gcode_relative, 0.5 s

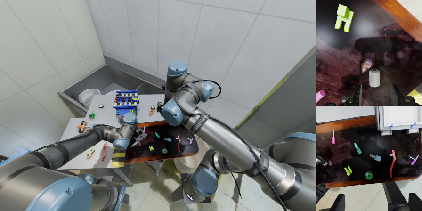R 320 -144 359, 0 -1 -100, 0 -100 1, 88. L 299 84 68, 0 1 -100, -71 71 1, 44. Camera -92 -51 951, 63 -4 -77, -4 -100 2

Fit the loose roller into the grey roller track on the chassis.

T2 G91 G1 X0.9 Y0.7 Z-40.3
